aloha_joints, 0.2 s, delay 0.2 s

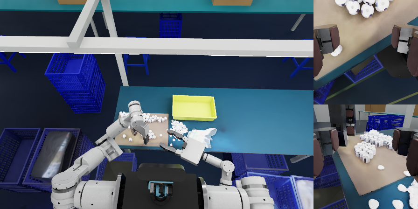R joints 87 -108 93 112 60 -75 109, 426 -21 112, 46 88 -10, 89 -46 -3, 101. L joints -134 -102 141 -101 -38 132 -40, 443 162 58, -1 1 -100, -59 -81 0, 100. Camera -89 2 1332, 55 3 -83, 4 -100 -1
[-2.335, -1.774, 2.466, -1.758, -0.659, 2.311, -0.690, 0.98, 1.511, -1.891, 1.617, 1.959, 1.045, -1.312, 1.896, 1.00]

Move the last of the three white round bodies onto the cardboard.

[-2.338, -1.832, 2.465, -1.717, -0.619, 2.314, -0.921, 0.99, 1.506, -1.889, 1.620, 1.958, 1.049, -1.315, 1.896, 1.00]
